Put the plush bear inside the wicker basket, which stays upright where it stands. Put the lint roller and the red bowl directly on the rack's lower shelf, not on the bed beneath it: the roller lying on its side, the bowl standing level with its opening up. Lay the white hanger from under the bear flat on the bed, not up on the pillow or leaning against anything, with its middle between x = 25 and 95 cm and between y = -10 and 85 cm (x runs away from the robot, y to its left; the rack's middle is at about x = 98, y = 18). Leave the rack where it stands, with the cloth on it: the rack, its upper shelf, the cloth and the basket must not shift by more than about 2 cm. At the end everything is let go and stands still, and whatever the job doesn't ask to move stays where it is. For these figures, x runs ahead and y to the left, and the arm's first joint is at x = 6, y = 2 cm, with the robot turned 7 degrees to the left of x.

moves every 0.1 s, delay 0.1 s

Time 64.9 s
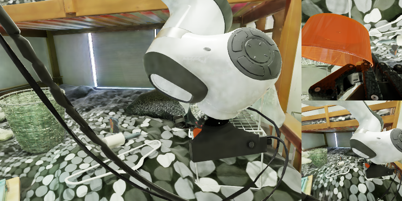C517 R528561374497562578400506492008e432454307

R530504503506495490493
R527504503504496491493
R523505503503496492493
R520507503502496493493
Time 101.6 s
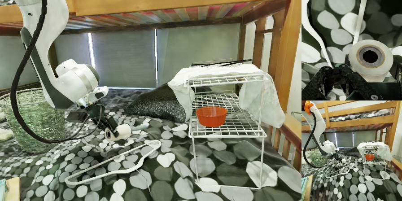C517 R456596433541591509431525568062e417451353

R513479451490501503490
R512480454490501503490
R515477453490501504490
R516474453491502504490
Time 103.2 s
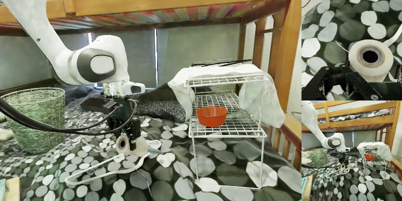C517 R477584386507599491425511565062e405442335

R509488459510493509490
R513487459513493507490
R515485460516492505490
R514485465515493503490
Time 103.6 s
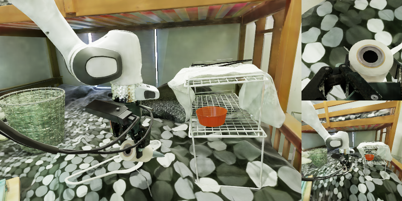C517 R482583375498600501421498561062e405442332

R517483464517493499490
R519482466518493497490
R517482470517493496490
R520481468518494493490
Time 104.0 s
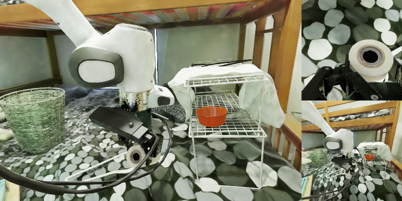C517 R489581364496599516418488556062e405441328

R523481469519495491490
R521482473517495491490
R525481472516497489490
R529481473515499487490
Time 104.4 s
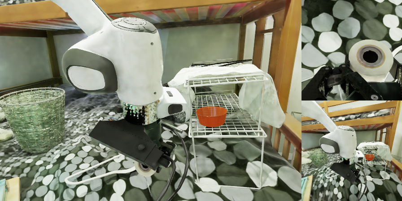C517 R496578354502595532415485551062e405441325

R533481473515500486490
R539481476514500484490
R544482480513499482490
R541485487511499484490
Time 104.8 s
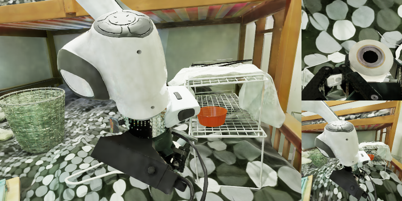C517 R505574346515589544414489550062e406441323

R543487487509499484490
R545488486508500483490
R544489485507501483490
R547489489507501483490
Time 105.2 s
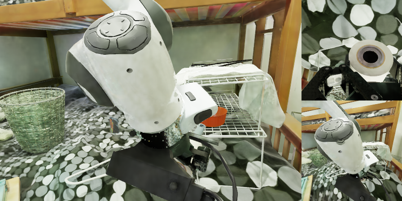C517 R517571343528582550414498550062e410442323

R550489494506501482490
R545489497505500484490
R543491508505499485490
R542492517505498486490
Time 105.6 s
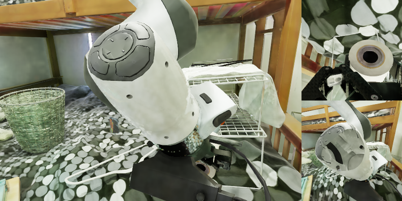C517 R529569342540574554415508552062e417444324

R538493520505498488490
R537494527505498489490
R534495530504499490490
R532495530504499490490
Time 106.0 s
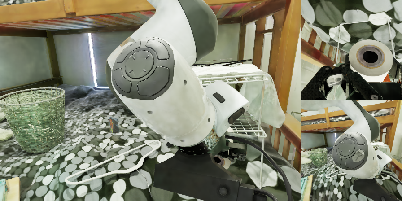C517 R538568348545568558415513551062e423447326

R524496521502499492490
R521496516502500494490
R519495512501500495490
R518494512501501495490
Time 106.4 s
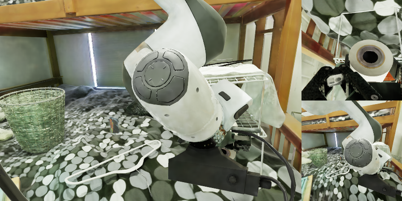C517 R544568356547565560415515550062e427449328

R516495511501501495490
R514496510501501495490
R513496507500501495490
R513496505500501495490
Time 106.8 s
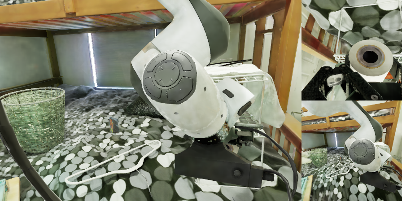C517 R547567360547563561415516550062e429451330

R513496505500502496490
R512496505500502496490
R510497503500502496490
R508497501499502496490
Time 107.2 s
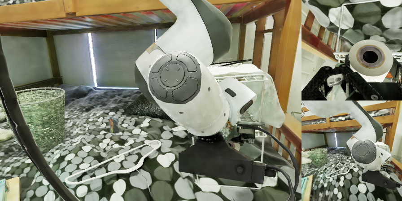C517 R549567363548562562415516550062e430451331

R507497498499502496490
R506497497499502496490
R506496497499502496490
R506496497499502496490
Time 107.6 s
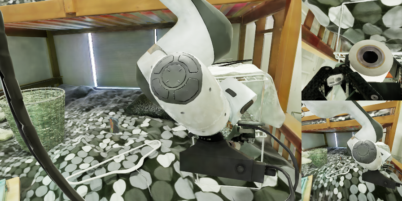C517 R550567363548562562415516550062e431452331

R505497497499501497490
R503498498
R502498497
R501499498
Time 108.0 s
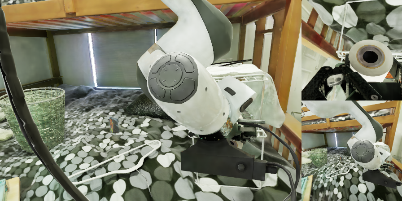C517 R551567363550561561416519550062e431452331

hold
hold
hold
hold
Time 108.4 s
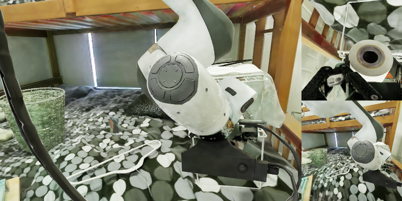C517 R551566362551561561416520551062e431452331

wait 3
R506499513
R513498527501501501490
R519499538
R522501544
R524503546500503502490
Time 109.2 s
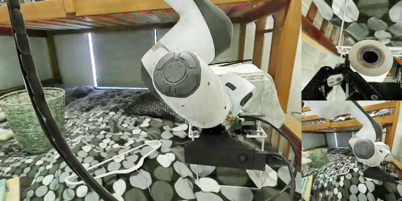C517 R554565369551560562416520550062e432453332

R523504539500503502490
R524504538500503502490
R525504538500503502490
R521503530500503502490
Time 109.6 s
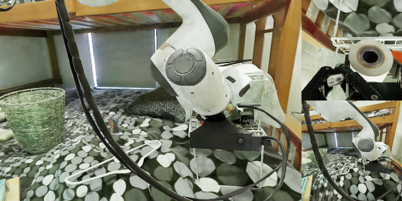C517 R560564382551560561416520551062e436456337

R521504531500503502490
R521504533500503502490
R522503534500502502490
R522504535
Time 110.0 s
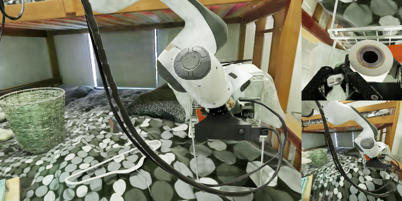C517 R564564390552560561417520552062e439460340

R522505531
R521506528
R518510522497501503490
R515514518496501503490
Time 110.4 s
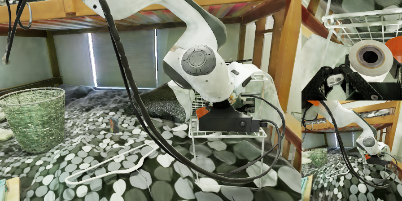C517 R570563401552560561417519553062e442464345

R510518511494501504490
R507521507494501504490
R505517503495501503490
R503515501495501503490
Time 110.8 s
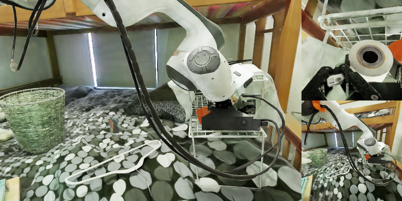C517 R572567404551563559417519552062e445468347

R503514500495501503490
R502511500495501503490
R502511501495501503490
R501512501495500503490
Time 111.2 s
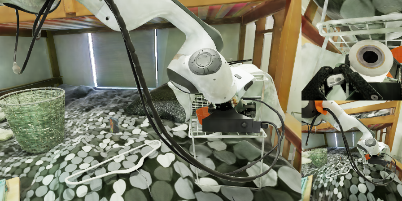C517 R573570404550565557417519552062e446470349

R501511501495500502490
R501511500495501502490
R501510500496501502490
R501508500496501502490
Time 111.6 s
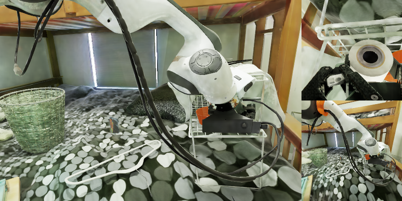C517 R573572404549567555416519552062e446471350

R501507500497500502490
R502506500497500502490
R501505500497501502490
R501505500497501502490
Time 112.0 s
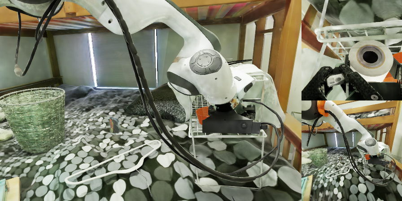C517 R573573404549568554416519551062e447471350

R500505501497500501490
R500504501
R501503500499500501514
R501502499499501501511
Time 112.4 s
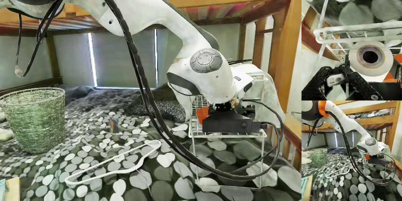C517 R573574404548570553416519551061e446472351

R501501499500501500511
R500500499500500500505
R499502499
R499502499
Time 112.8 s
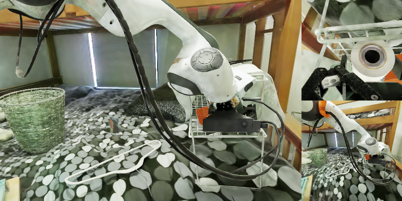C517 R573574404549570552417519551072e446472352

R499502499
hold
hold
hold
hold
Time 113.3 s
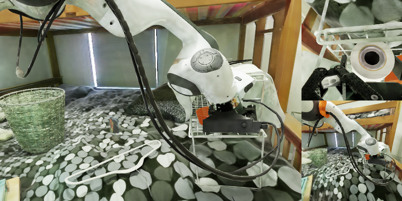C517 R573574404548570552417519552073e447472351

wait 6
R492492490504499498500
R485484480507498495500
R476474467510497494500
R469464459511496494500
R461454452509496496509
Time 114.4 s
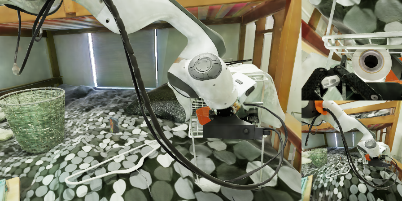C517 R572573398551565556417520552073e445469347

R455449449507497497509
R450447448504498498513
R447447448503498499507
R456461465502498500505
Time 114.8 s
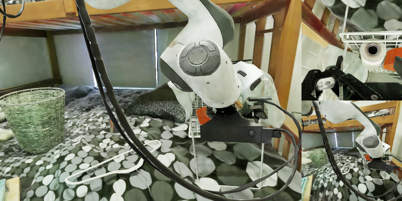C517 R565560381553561559418520553086e437458337

R466476481502497500500
R476489495502497501500
R483497502501497501500
R489499502
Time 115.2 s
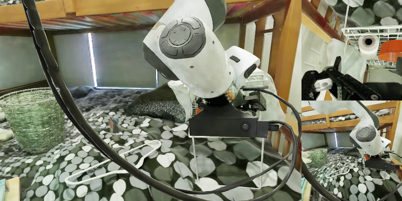C517 R558553373553559560418520553088e428451332

R491498502
R494496501
R496495500
R498496499
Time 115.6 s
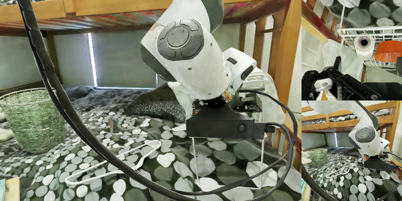C517 R556553374552560561416519552088e427450332

R499498499
hold
hold
hold
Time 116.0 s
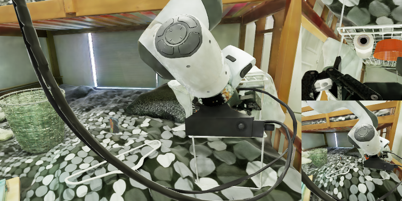C517 R555552374552559562416519551088e426450332

hold
hold
hold
hold
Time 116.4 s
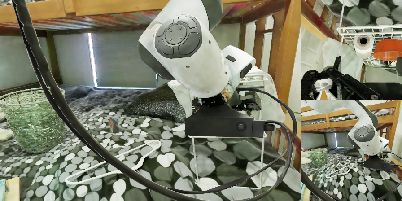C517 R555552374552559562416519551088e426450332

hold
hold
hold
hold
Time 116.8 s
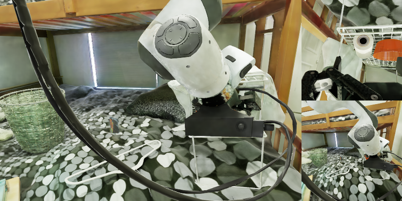C517 R555552374551559562416519551088e426450332

hold
hold
hold
hold
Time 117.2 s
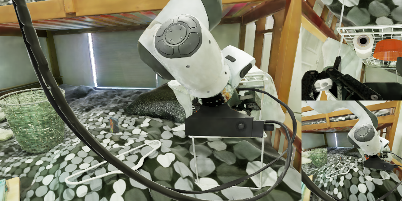C517 R555552374551559562416519551088e426450332

done
